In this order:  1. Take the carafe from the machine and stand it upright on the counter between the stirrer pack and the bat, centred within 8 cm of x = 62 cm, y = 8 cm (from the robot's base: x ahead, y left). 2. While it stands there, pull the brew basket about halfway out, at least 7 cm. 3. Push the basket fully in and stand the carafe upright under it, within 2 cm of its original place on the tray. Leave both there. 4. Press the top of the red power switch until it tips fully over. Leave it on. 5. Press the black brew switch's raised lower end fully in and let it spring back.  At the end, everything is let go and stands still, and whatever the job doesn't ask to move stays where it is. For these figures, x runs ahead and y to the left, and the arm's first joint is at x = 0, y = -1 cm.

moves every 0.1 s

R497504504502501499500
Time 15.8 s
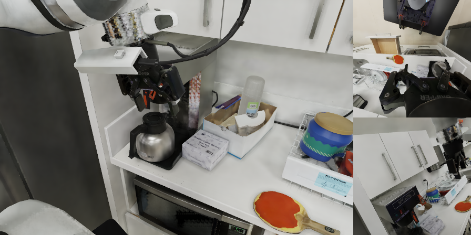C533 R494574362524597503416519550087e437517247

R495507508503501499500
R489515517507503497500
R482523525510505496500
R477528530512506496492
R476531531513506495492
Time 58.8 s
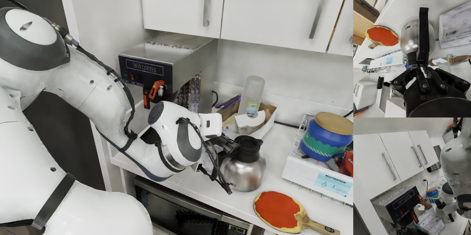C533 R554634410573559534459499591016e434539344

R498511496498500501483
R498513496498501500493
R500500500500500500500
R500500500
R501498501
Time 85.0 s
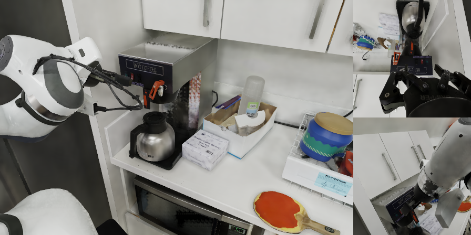C533 R460579423541550577412501547087e415523268

R501499490
R501500495
hold
hold
R500500502
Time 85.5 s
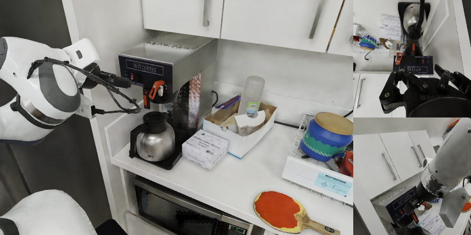C533 R460579420542549576412501548087e414524264

R500500503
R500500503
R500500503
R499500503
R499500503
R499500503
R499500503
R499500503
R498501502
R498501502
R499501501
hold
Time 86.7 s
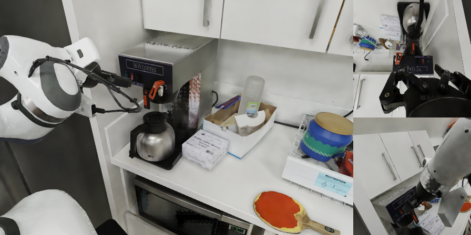C533 R460579421541550576412500548087e415524265

hold
hold
hold
hold
hold
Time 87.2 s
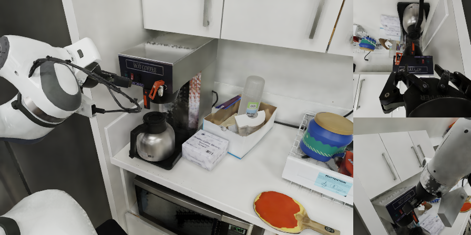C533 R460579421541550576412500548087e415524265

hold
hold
hold
hold
hold
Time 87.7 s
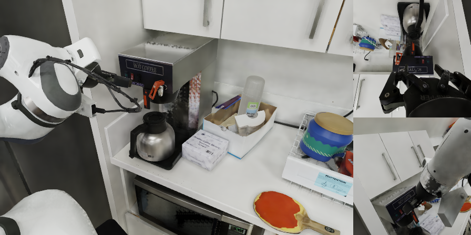C533 R460579421541550576412500548087e415524265

hold
hold
hold
